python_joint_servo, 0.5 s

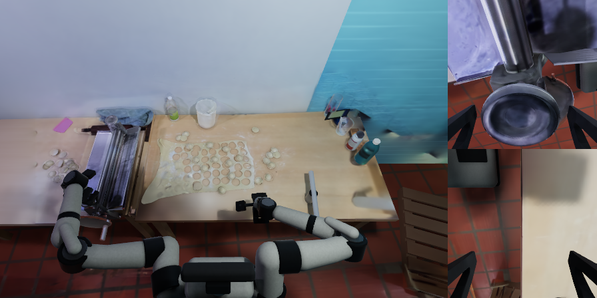R joints -55 73 -74 -142 -7 59 -57, 313 -173 134, 4 0 -100, 100 2 4, 89. L joints 8 110 16 -94 38 59 -69, 341 598 208, 0 0 -100, -25 -97 0, 87. Camera -83 -17 1270, 55 0 -84, 0 -100 0
right.servo_j([-0.962, 1.269, -1.294, -2.484, -0.120, 1.022, -0.989])
right.gripper.move(0.089)
left.servo_j([0.146, 1.922, 0.282, -1.641, 0.657, 1.029, -1.211])
left.gripper.move(0.087)

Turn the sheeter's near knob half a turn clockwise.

right.servo_j([-0.964, 1.269, -1.289, -2.479, -0.118, 1.016, -0.994])
left.servo_j([0.156, 1.928, 0.289, -1.640, 0.657, 1.027, -1.211])
left.gripper.move(0.061)
